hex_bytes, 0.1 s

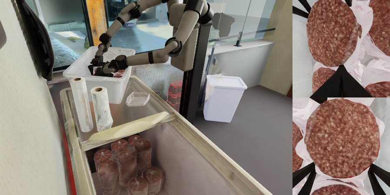R -328 464 1089, -3 91 -40, -100 -4 -2, 89. L -293 463 976, -47 79 39, 87 50 3, 0. Base. Camera 538, 0 51 86, 100 0 0

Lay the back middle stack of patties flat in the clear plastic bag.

8377EC80881C8007F802480F7F9808800800800FFF800800800
